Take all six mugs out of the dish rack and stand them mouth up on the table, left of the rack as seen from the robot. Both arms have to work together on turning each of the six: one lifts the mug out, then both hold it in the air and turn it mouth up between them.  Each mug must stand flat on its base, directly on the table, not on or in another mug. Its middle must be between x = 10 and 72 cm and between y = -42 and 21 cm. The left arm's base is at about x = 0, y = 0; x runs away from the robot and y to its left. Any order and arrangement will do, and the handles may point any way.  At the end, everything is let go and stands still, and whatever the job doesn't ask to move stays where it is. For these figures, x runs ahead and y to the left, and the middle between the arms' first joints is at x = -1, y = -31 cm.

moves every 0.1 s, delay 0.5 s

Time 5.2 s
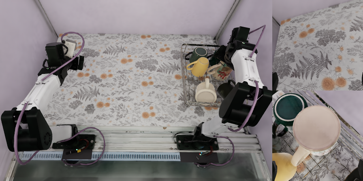C560 R620663387543580542570500428093 L421661393494552585597525492083

R512525510500498498500 L531468494518506469500
R510524509 L531469493517507469500
R507522507499498500500 L533469492516509469500
R505521505 L535468492515511469500
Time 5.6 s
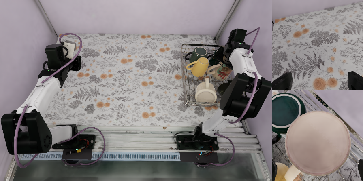C560 R626673393544580539570497428093 L425660391501548588599510493063

R503517502498498500460 L535466491514512469500
R500514501498497500460 L535465490513513469500
R499513497497498500460 L534465489512514469500
R499513496496498500460 L534465488512515470500
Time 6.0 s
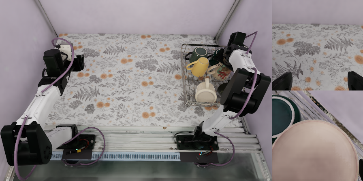C560 R629678395546580539569496428093 L431655388514534593598485491063

R498510495495498501460 L534466486510516470500
R498506493495498501460 L534467485509518471500
R497494491494498501490 L534465483508519472500
R497481490494498501490 L534465482508521473500
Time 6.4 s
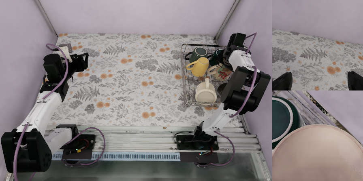C560 R630679396546580540569496428079 L439649385529519594590460481063

R497464491494498501490 L534465481507522473500
R499448496 L533466481507522474500
R499435499502498499490 L533469481504523475500
R497432499504498499490 L533471480503524476500
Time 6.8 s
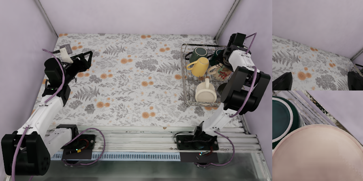C560 R630679396545580539569496428080 L447644383543505590573440468063

R483435496507497505490 L533471479502525478500
R469436494511495510490 L532472478501526479500
R449438490515493517490 L531472478500527480500
R433436484518492523490 L531472477499527481500
